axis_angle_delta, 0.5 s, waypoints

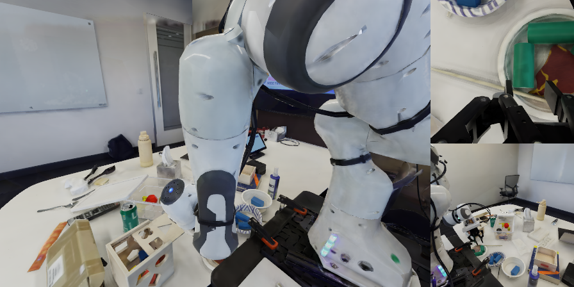R 331 163 60, 8 -48 -87, -85 42 -31, 41. Camera -20 493 610, 68 -65 -34, -68 -73 3

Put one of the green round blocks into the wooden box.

position: -1.0 -3.9 -1.3; rotation: 0.20 0.97 -0.16 3.8; gripper: 4.1
